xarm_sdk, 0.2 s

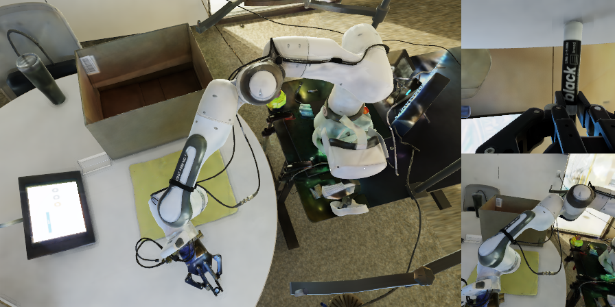R 537 482 82, -39 87 -28, -91 -41 0, 18. Camera 508 537 1062, -9 -45 -89, -98 20 0
arm.set_servo_cartesian([537.4, 481.6, 81.7, 179.6, 73.5, -66.2])
arm.set_gripper_position(173)

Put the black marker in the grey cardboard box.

arm.set_servo_cartesian([535.7, 479.1, 90.5, 179.1, 73.3, -67.1])
arm.set_gripper_position(0)
